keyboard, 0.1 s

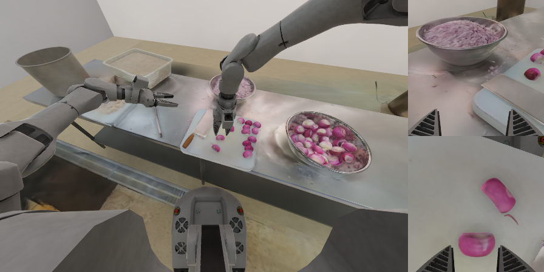R 89 542 409, 0 100 0, -100 0 -1, 47. L -180 467 587, 80 47 38, 43 0 -90, 75. Base. Head 0 54. Camera 626, -1 81 58, 100 1 0

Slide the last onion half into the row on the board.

R> a1 r1 x1
